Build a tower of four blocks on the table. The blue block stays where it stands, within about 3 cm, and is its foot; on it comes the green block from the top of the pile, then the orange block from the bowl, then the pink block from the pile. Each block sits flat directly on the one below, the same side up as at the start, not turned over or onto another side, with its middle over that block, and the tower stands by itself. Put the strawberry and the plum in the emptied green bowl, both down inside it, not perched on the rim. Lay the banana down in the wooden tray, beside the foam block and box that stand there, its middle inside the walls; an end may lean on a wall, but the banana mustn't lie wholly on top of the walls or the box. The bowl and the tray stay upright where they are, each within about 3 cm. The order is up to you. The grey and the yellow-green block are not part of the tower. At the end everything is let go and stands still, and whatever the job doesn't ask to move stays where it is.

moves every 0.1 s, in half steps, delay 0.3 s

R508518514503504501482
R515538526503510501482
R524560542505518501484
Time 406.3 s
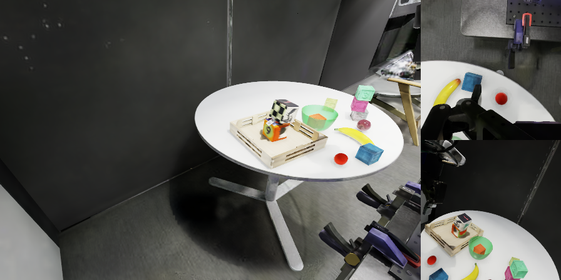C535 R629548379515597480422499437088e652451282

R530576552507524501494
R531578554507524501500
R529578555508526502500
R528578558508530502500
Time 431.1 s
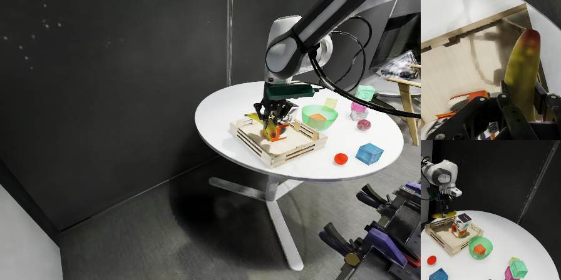C535 R549603415501600499401500489031e605472335

R499580514
R493568516
R490554515
R489546518
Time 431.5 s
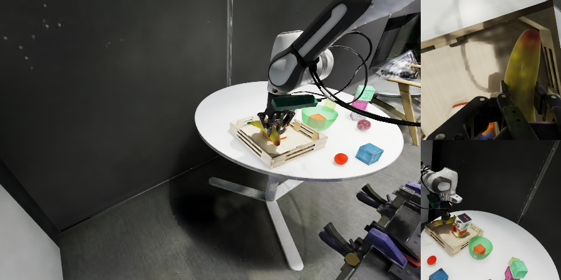C535 R553613416501600499401501485031e604475338

R489542518
R490540519
R489538520
R489536520
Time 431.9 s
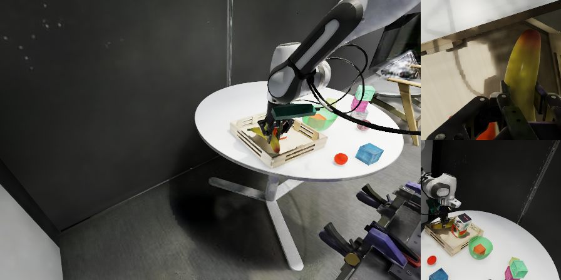C535 R554620415502600499401501484031e602478340

R489536520
R488534519
R486530520
R486524520
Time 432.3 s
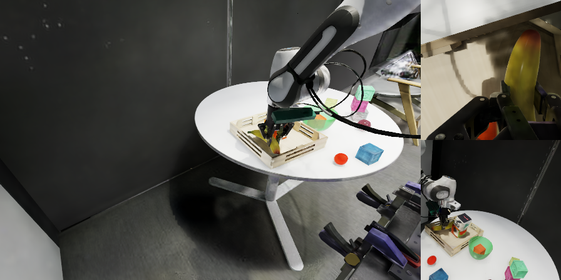C535 R554623415502600499401501484031e601480342

R486520520
R486518520
R486516520
R486516520
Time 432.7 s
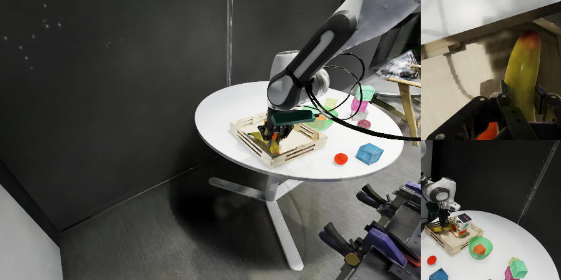C535 R554625415502600499401501484031e601481342

R489516518
R494514513
R497508506
hold
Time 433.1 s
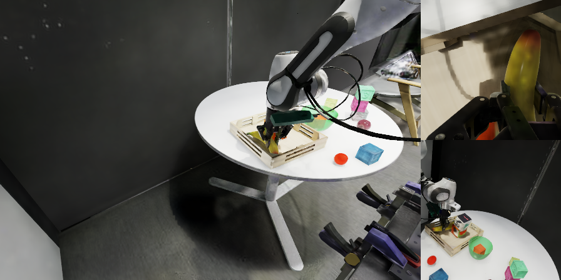C535 R553626417501600500401501484031e601482343

hold
R499494498
R501494497
R502496496
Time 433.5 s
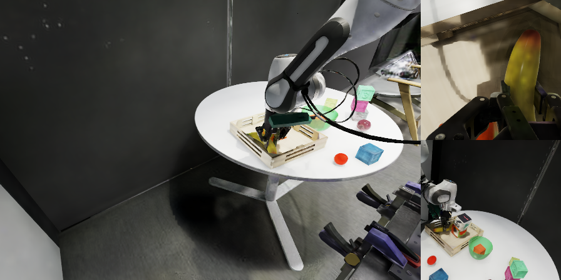C535 R553628418500600500401500484031e600484345

R502496496
R502496496
R502496496
R502496496
R502496496
R502496496
R502496496
R502496496
R504498495
R504498495
R504500495
R504500495
R502500496
R501498497500500500514
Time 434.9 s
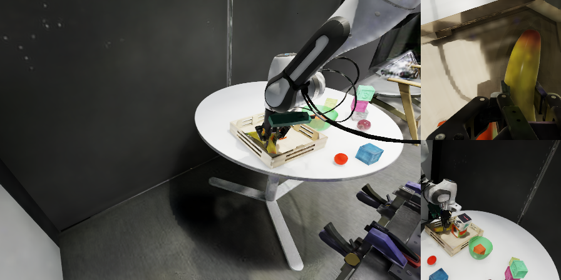C535 R552627418500600500401500484031e600484344

R500498500500500500514
R500498500500500500514
R500500500500500500508
hold
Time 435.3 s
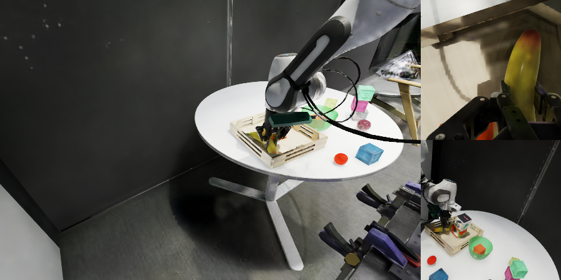C535 R553627418500600500401500484034e600484344

hold
hold
R500474500
R498448501
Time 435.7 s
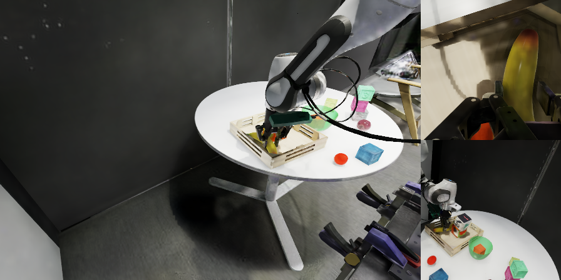C535 R553627418500600500401500484045e601483344

R503404501
R508370498
R537356500499504498500
R567356501501508497500
R591390501501510497540
R602422502501510497540
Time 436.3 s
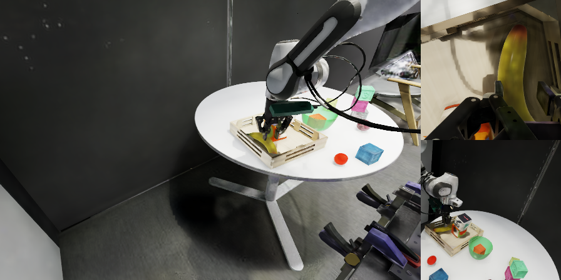C535 R552615419499600500401499484045e604477340

R605450502499508498540
R579474501498506497531
R578482504499506498522
R579486506501506497513
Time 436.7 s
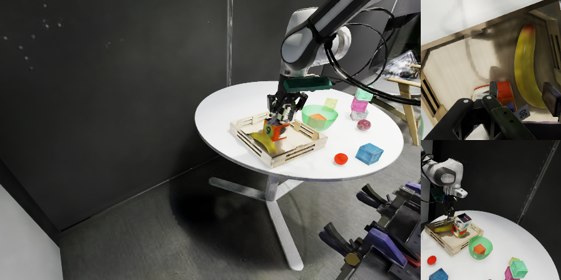C535 R562598420499600500401499489061e612467333

R590486509501508497500
R574486509501506497500
R578486511502506499500
R581488513502506499500
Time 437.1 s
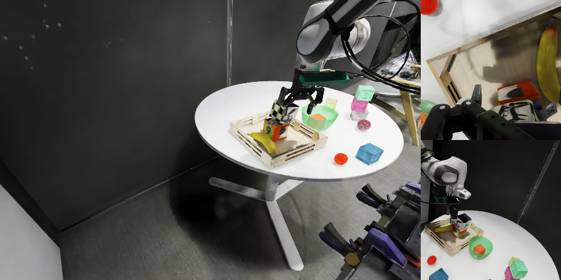C535 R574595420500600499400499493088e617464331

R591488515502508499500
R575490515502506499500
R576490516502506499500
R578490520502508499500
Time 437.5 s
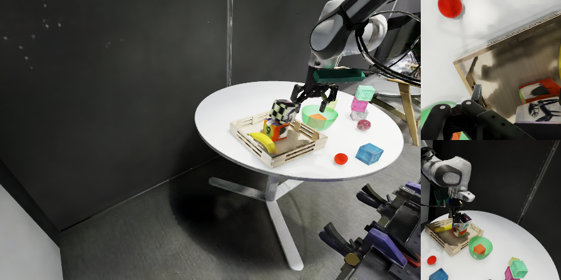C535 R586593421500600499400500497088e621462329

R587490524502508499500
R570490522502508499500
R572490526502508499500
R574490529502508499500
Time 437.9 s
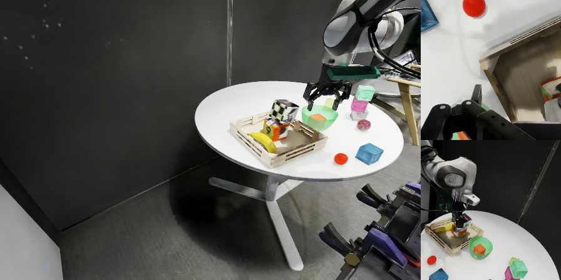C535 R598592423500600499400500501088e624461329

R583488533502508499500
R569490528500506500500
R571488536500508500500
R570488543500508500500
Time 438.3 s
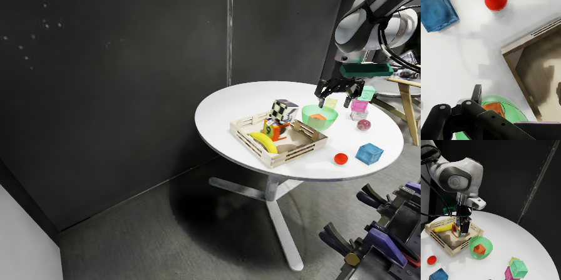C535 R609591426500600500400500505088e627460329

R579486554500510500500
R564490548500508500500
R567494556499508498500
R568498563499508498500
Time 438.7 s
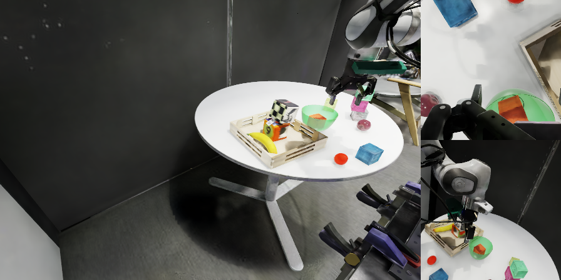C535 R620590429500600500400500510088e630460330

R576500572500508496500
R562504564500506496500
R565504569498508497500
R566504575498508497500
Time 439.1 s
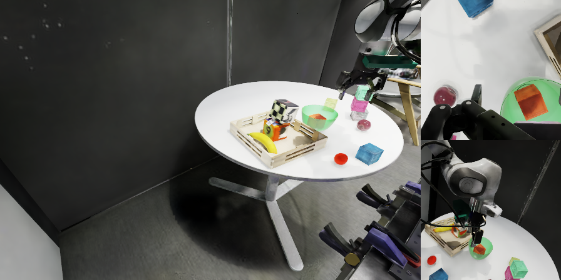C535 R629587434499600500401499514088e632461331

R574502585498508497500
R560504574498506497500
R562506577498508497500
R563506582498508497500
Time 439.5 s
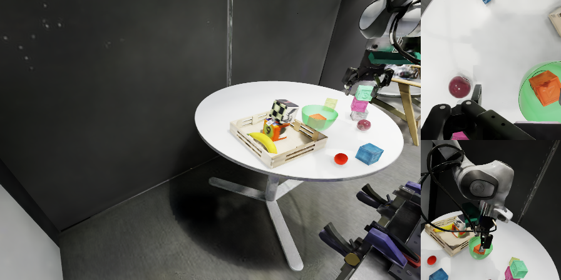C535 R638586441499600500402499518088e634463336

R569506592498508497500
R558508577498506497500
R561508583498506497500
R563508586498506497500
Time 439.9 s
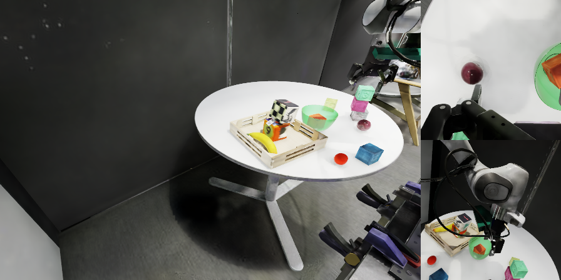C535 R647585448499600500403499522088e635467341

R570506594498508497500
R559508579500506496500
R563510582500506496500
R561512583498506497500
